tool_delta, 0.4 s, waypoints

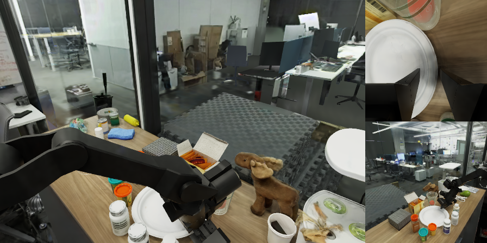R 23 477 381, 8 89 44, 60 31 -74, 33. Camera 510, 0 44 90, 100 1 0

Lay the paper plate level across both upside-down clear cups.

R501501510500500500467
